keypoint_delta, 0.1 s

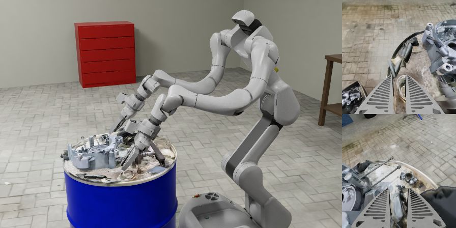R -313 784 1889, -62 79 4, 29 18 94, 47. L -209 790 1495, -56 82 -11, -19 0 98, 31. Camera 865, 0 34 94, 100 0 0

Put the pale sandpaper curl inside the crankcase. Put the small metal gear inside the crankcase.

R494500497500498496503501504 L493498495501499495500500504
